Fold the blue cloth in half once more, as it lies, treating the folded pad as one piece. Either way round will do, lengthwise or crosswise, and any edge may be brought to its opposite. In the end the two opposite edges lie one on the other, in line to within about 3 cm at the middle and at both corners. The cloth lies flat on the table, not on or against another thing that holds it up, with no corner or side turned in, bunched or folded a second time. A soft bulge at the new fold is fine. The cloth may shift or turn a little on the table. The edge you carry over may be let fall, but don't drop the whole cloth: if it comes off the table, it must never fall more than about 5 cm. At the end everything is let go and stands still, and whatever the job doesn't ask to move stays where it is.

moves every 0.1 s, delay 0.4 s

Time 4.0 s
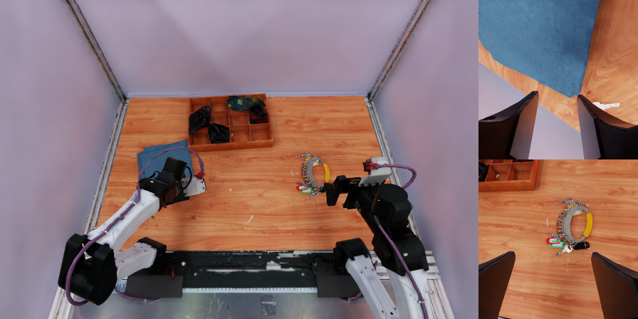C560 R572682335482535592598512515089 L432727349488587549521550416047

hold
hold
hold
L505506499498499499500
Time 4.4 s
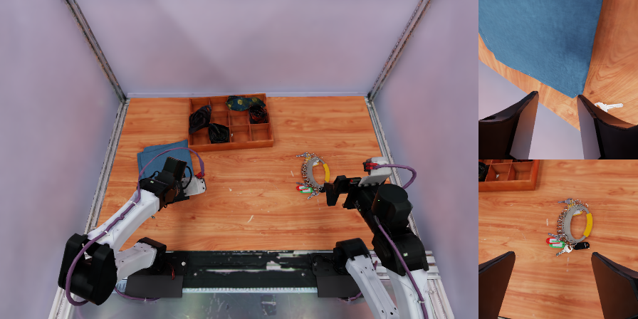C560 R572682335482535592598512515089 L431727350488586549519551416047

L511514498496497499500
L511522498494496498500
L509526498493495498500
L504523499495494497500
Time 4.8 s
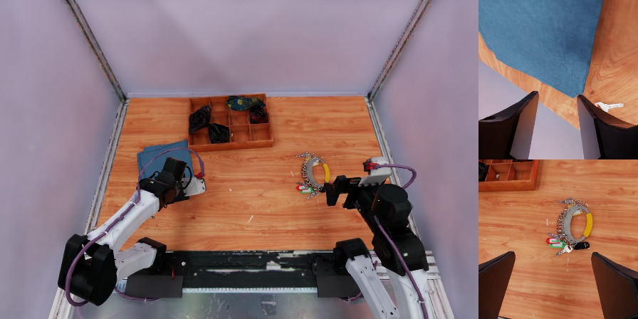C560 R572682335482535592598512515089 L431727350488586550519551416047

L503515499497495497500
L503512500498496497500
L503512499497496497500
L502514498496496497500
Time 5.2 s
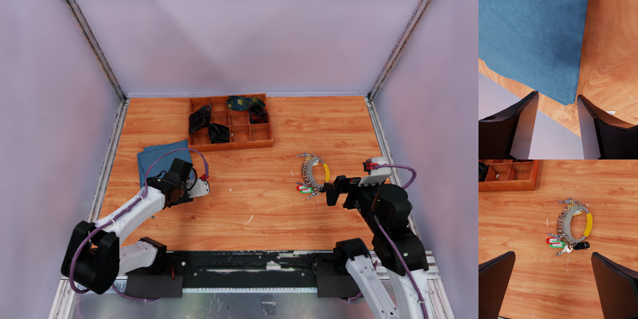C560 R572682335482535592598512515089 L434733349487589544519546413047

L502515497496496497500
L502515497496496497500
L502514498496496497500
L501512498496496497500
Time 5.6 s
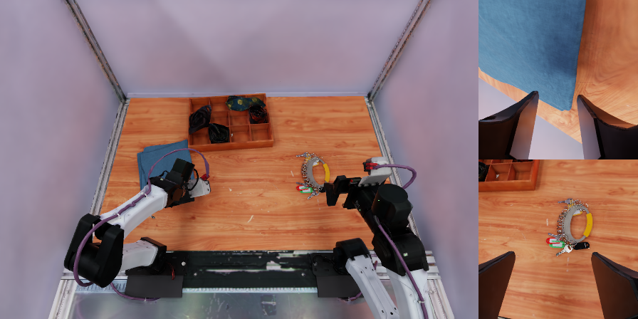C560 R572682335482535592598512515089 L434736350486589543521545413047

L501509498497497497500
L500506497498497497500
L500505497498497497500
L500505496498497498500
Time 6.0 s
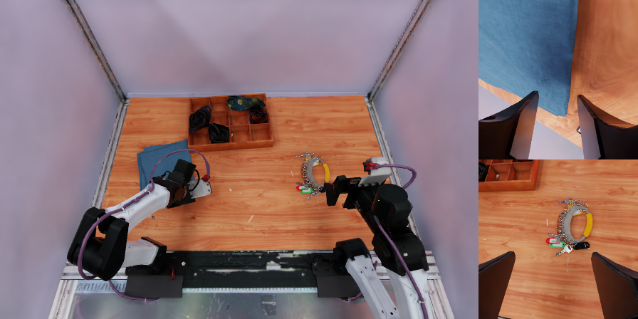C560 R572682335482535592598512515089 L435738349486590541522543412047

L500504497498497498500
L500504497498497498500
L499504498498498499500
L499503498
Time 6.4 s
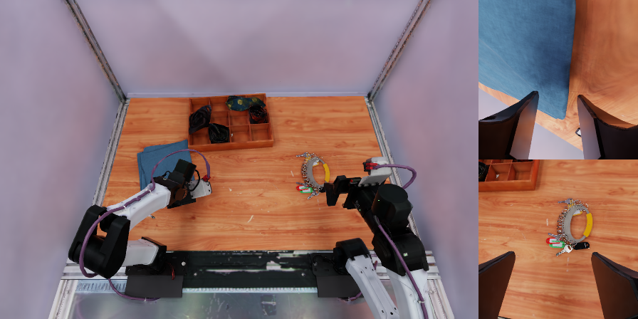C560 R572682335482535592598512515089 L435739349487590541523543413047

hold
hold
hold
L500500500500500500460
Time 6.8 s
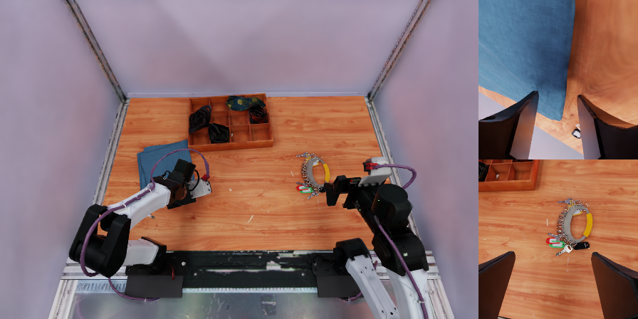C560 R572682335482535592598512515089 L435740349487591539526541413047

L500500500500500500460
L500500500500500500466
L500500500500500500491
L500500500500500500492
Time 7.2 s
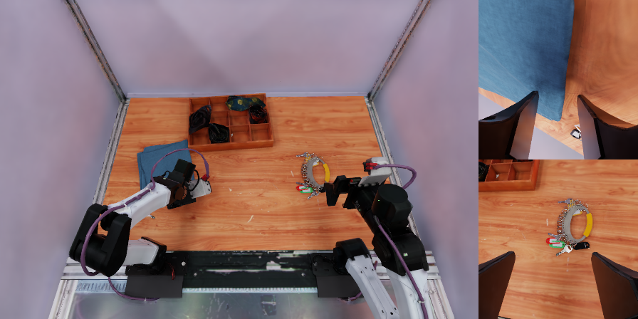C560 R572682335482535592598512515089 L435740349487591539526541413034

L500500500500500500492
hold
hold
hold
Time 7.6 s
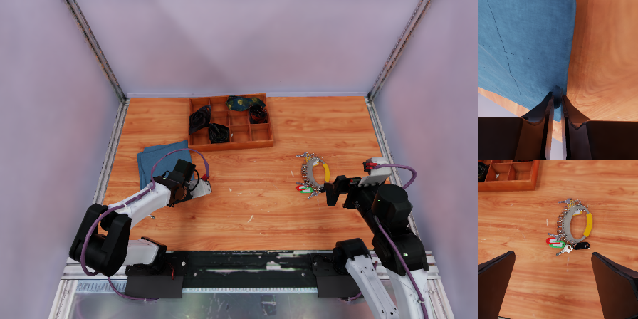C560 R572682335482535592598512515089 L435740349487591539526541413009

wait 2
L498478505497502499492
L496456510494504498492
L492438523491504498492
L489430532491504498492
L485441538488505499492
L483456537484506499492
L483473535483507499492
L484481533485507499492
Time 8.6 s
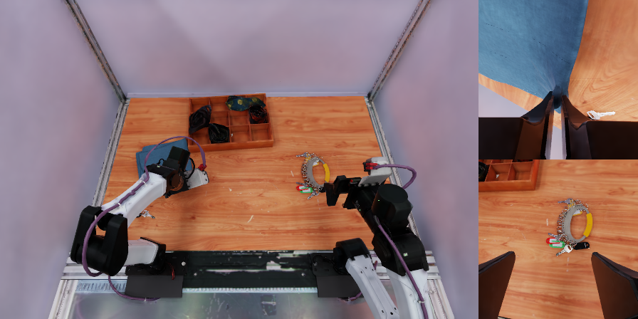C560 R572682335482535592598512515089 L433725357490592537530539413009

L486486531488507499492
L491489519491506499492
L491493521492506499492
L490497525492505499492
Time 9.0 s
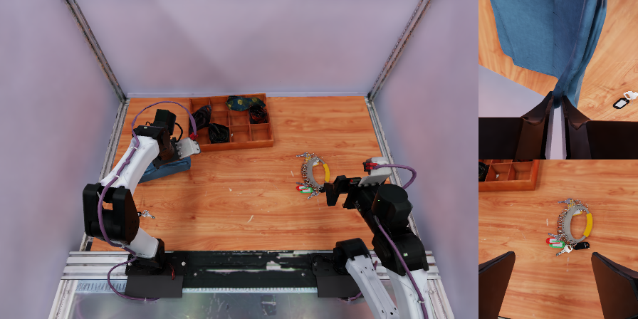C560 R572682335482535592598512515089 L428715371492596527531529409009

L488499535492505499492
L490501527494504499492
L490506523494504499492
L491509521493504498492
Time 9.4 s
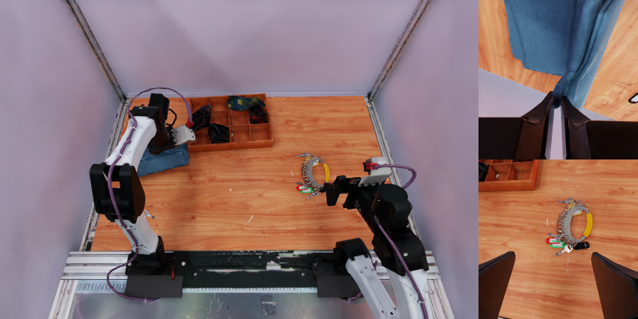C560 R572682335482535592598512515089 L424713381494598518529519406009

L490511528493504498492
L490511523494504498492
L493513514493504498492
L496511506493504498492
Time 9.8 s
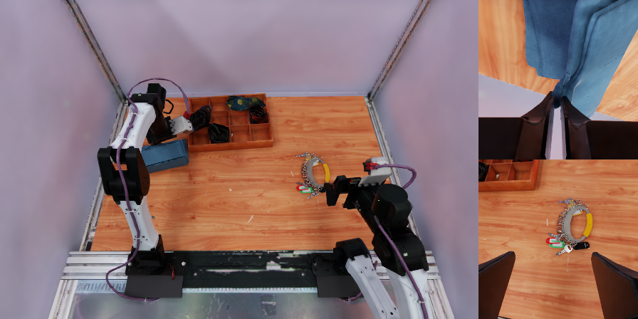C560 R572682335482535592598512515089 L420716391495599513529514405009

L498511504493503498492
L499511504494503498492
L500508502495503498492
L499503503496503498492
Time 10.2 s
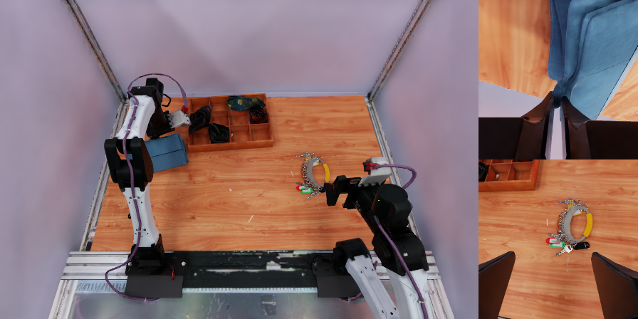C560 R572682335482535592598512515089 L417722401496599511529511405009

L500502502496503498492
L500503502496503498492
L500504501496503498492
L500504501496503498492
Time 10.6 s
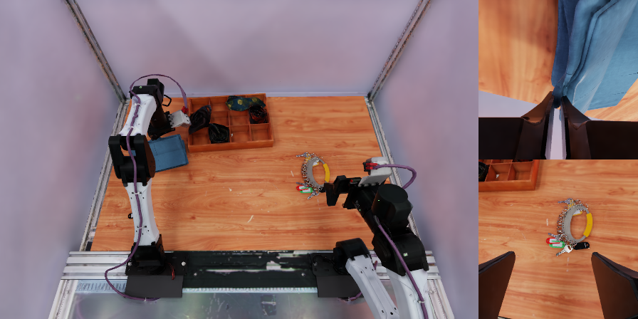C560 R572682335482535592598512515089 L416726403497600507529508405009

L500501499497503498492
L501499498497503499492
L501497497498503499492
L501496497498503499492
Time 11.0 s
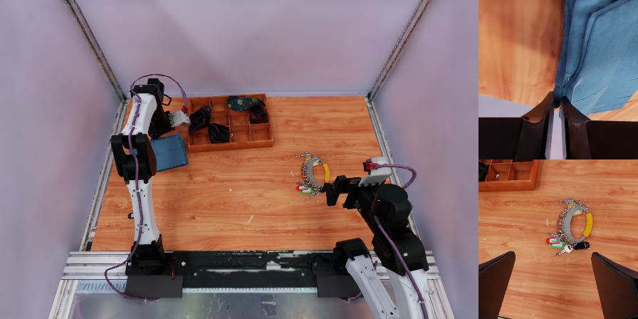C560 R572682335482535592598512515089 L415729405497600506529506404009

L501496497498503499492
L501496497498503499492
L501497497498503499492
L500498497
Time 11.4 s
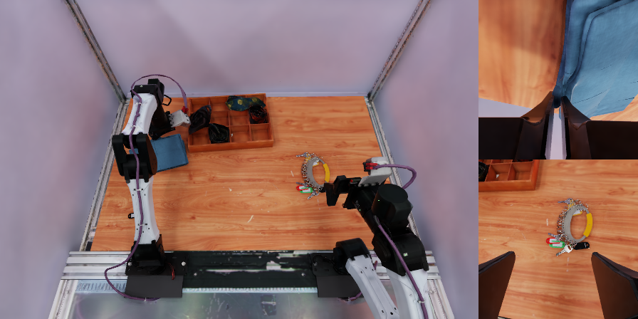C560 R572682335482535592598512515089 L415729405498600505529505404009

L500499498
hold
hold
hold
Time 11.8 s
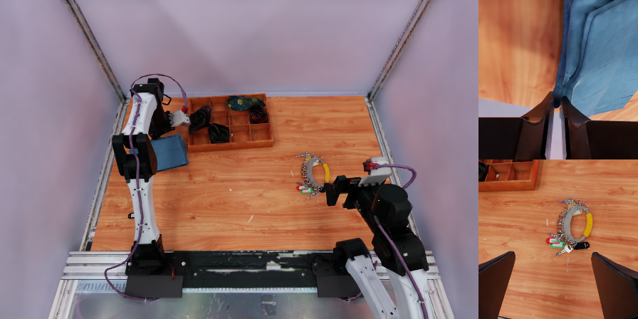C560 R572682335482535592598512515089 L416728405499600504526504404009

hold
L498495504503499501522
L497489509506499502522
L497470508513499503519
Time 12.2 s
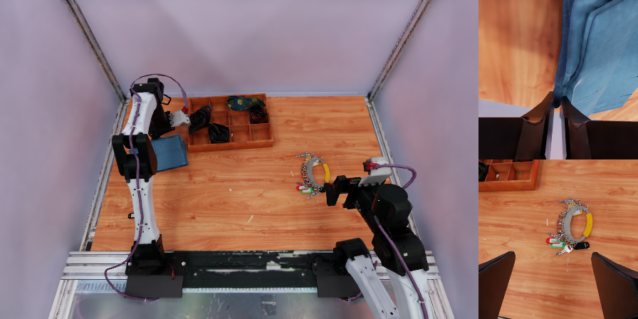C560 R572682335482535592598512515089 L416728405499600503525503403009

L498451507519499505500
L500435497525499507500
L503420491530499508500
L504434497527499506500
L504455506521499504500
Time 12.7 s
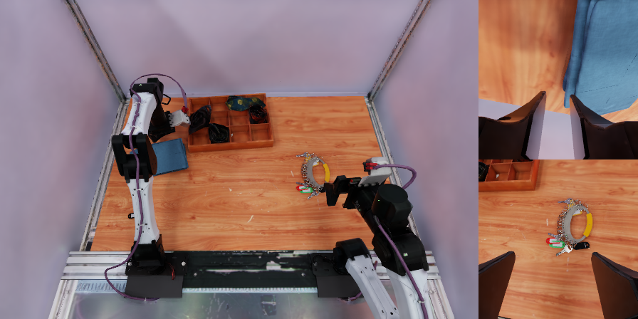C560 R572682335482535592598512515089 L415728404498600505525505403030

L505481514513499503500
L504500510506499502500
L504503507504499502500
L505502507504499502500
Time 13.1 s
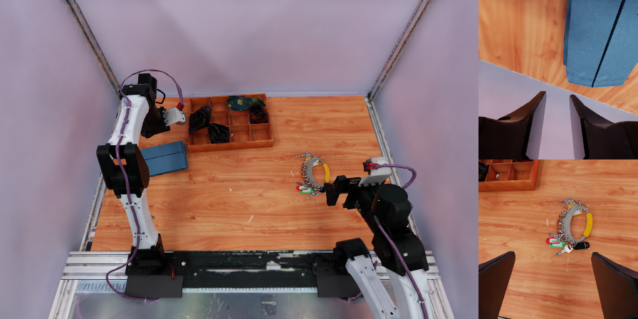C560 R572682335482535592598512515089 L415707400493596526525527407030

L504500506504499501500
L503497506504499501500
L500496504503499500500
L499496501
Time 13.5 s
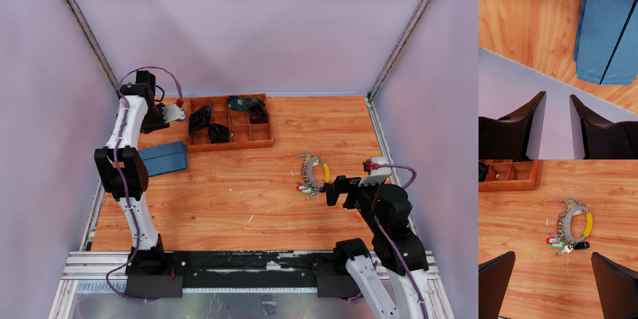C560 R572682335482535592598512515089 L415708401492596528524529407030

L499496499
L499497498
L500497498
L500497498
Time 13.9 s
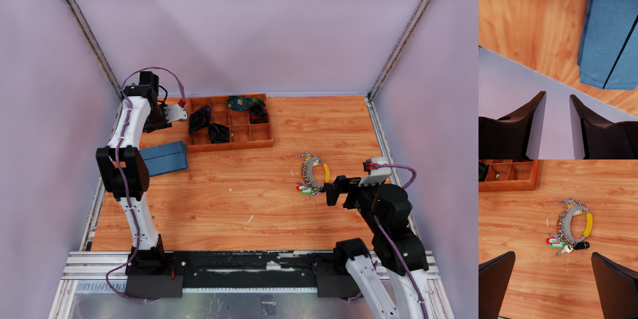C560 R572682335482535592598512515089 L416708403491595531524532408030

L500496499
L500497499
L500497499
L500497499
L500497499
L500497499
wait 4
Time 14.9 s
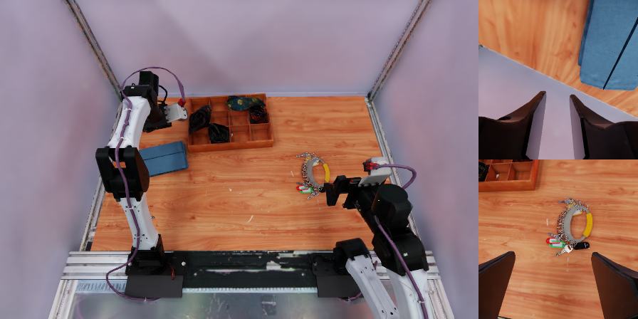C560 R572682335482535592598512515089 L416707402491595531524532409030

hold
hold
hold
hold
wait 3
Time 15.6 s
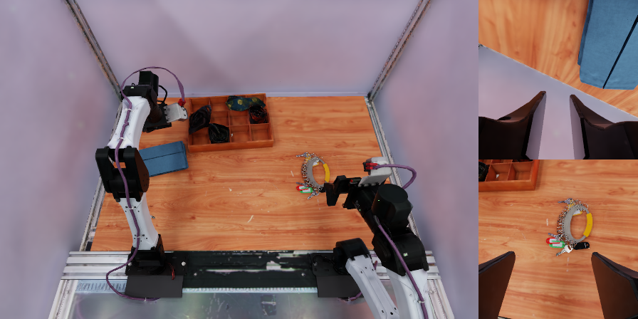C560 R572682335482535592598512515089 L416707402491595531524532408030

hold
hold
hold
